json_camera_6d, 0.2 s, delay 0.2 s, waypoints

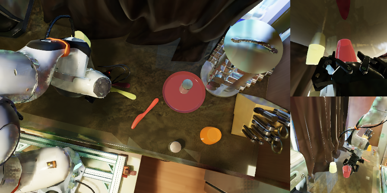R -333 -111 1019, -58 -24 77, -57 80 -18, 88. Camera 1024, 0 -20 -98
{"arm": {"position": [-0.333, -0.111, 1.019], "rotation": [0.581, 0.543, 0.607, -0.568, 0.804, -0.176], "gripper": 0.088}}

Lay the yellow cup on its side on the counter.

{"arm": {"position": [-0.334, -0.119, 1.013], "rotation": [0.574, 0.532, 0.622, -0.570, 0.806, -0.163], "gripper": 0.088}}
